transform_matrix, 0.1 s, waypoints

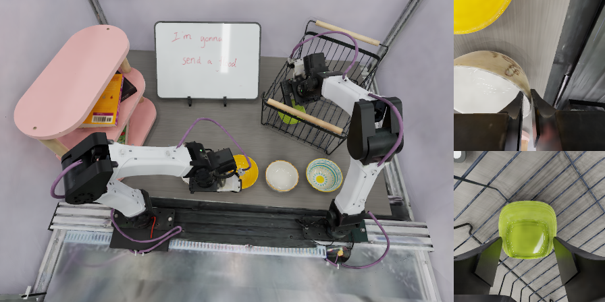R 449 -195 89, 50 21 -84, 39 -92 0, 74. L 109 138 54, 10 -5 -99, -99 -2 -10, 6. Camera -187 28 887, 46 2 -89, 6 -100 0
right matrix: 0.772 0.391 0.502 0.449 0.326 -0.921 0.214 -0.195 0.546 -0.002 -0.838 0.089; gripper: 0.074
left matrix: 0.014 -0.995 0.103 0.109 -0.999 -0.019 -0.050 0.138 0.052 -0.102 -0.993 0.054; gripper: 0.006

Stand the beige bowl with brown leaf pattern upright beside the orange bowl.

right matrix: 0.773 0.378 0.510 0.450 0.314 -0.926 0.210 -0.195 0.551 -0.003 -0.834 0.086
left matrix: 0.005 -0.995 0.103 0.109 -0.998 -0.011 -0.062 0.135 0.062 -0.102 -0.993 0.054; gripper: 0.000
